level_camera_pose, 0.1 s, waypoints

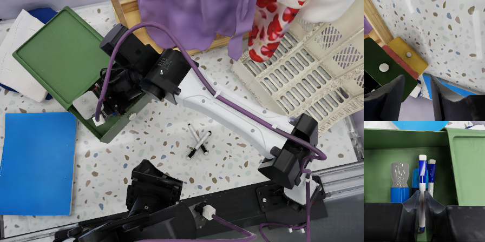R -191 567 160, -78 57 -25, -53 -42 74, 8. L -80 546 -16, 16 83 54, -18 56 -81, 40. Camera 758, 0 98 18, 100 0 0
R452642290422557475447458574008 L480636246516583554482556419040

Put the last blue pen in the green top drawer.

R452641291420556477448457574000 L480637246517583554482556419040
